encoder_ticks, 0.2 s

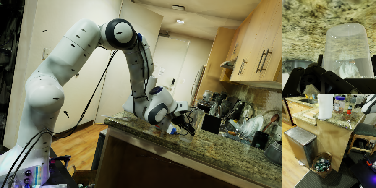R joints -10 24 -7 -126 -4 205 4, 711 -196 54, 80 -22 -55, 26 96 -1, 87. Camera -211 -669 341, 71 69 -15, 70 -66 26
1937,2320,1969,614,2004,4386,2093,87

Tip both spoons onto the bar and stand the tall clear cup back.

1936,2315,1970,608,2002,4383,2094,87
